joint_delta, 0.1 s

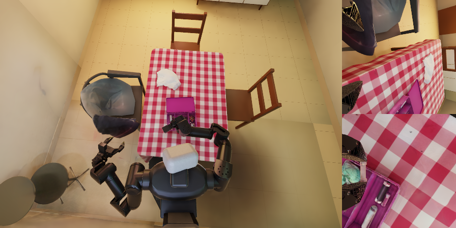R joints -60 -24 84 -110 34 54 93, 377 -21 93, -1 0 -100, 87 49 0, 38. L joints 32 8 60 -140 1 45 -77, 273 442 204, 75 -32 -57, -38 -92 1, 92. Camera 74 45 1368, 33 -1 -94, -1 -100 1

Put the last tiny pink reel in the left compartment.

R470596479660470613480482
